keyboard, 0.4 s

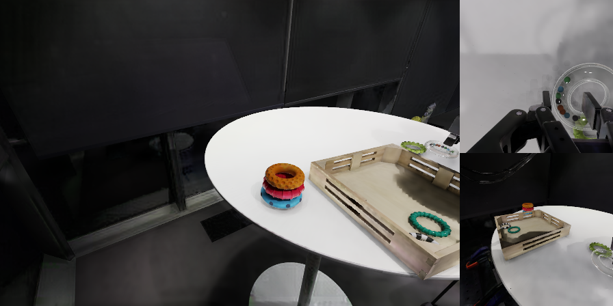R 666 320 608, -14 99 6, -86 -9 -51, 38. Camera 360, -2 48 88, 100 4 0

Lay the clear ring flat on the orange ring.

> a2 f9 w1
